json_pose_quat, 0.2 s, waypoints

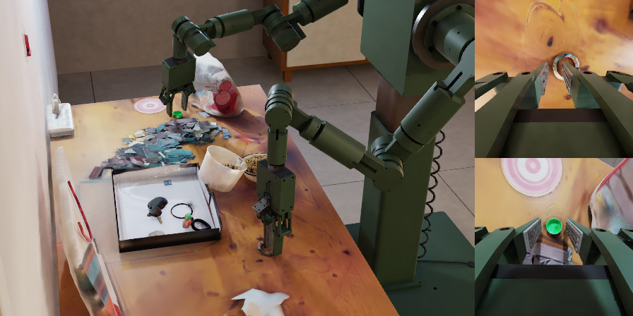R 577 -393 28, 2 -36 -93, -93 -34 11, 43. L 466 340 22, 1 -1 -100, 34 -94 1, 24. Camera 867 1697 1106, -19 -84 -51, -97 23 0
{"right": {"position": [0.577, -0.393, 0.028], "rotation": [0.147, 0.812, -0.554, 0.111], "gripper": 0.043}, "left": {"position": [0.466, 0.340, 0.022], "rotation": [0.004, 0.985, 0.173, 0.002], "gripper": 0.024}}

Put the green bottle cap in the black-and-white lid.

{"right": {"position": [0.576, -0.394, 0.025], "rotation": [0.149, 0.812, -0.554, 0.108], "gripper": 0.018}, "left": {"position": [0.465, 0.341, 0.019], "rotation": [0.002, 0.985, 0.172, 0.002]}}
